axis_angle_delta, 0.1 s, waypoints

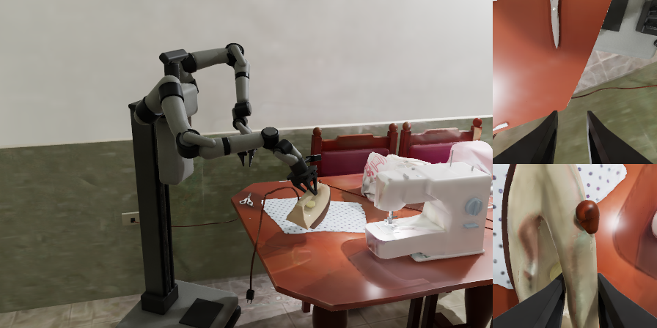R 620 -170 162, 45 14 -88, 83 -42 36, 26. L 266 126 125, 0 -1 -100, -99 -15 0, 25. Camera 905 -1661 818, -32 88 -34, 94 34 0

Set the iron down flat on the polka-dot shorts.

right position: 0.4 1.9 0.9; rotation: -0.58 0.00 0.81 5.9; gripper: 0.0
left position: 0.0 0.0 0.0; rotation: 0.85 -0.44 0.29 0.3; gripper: 2.7
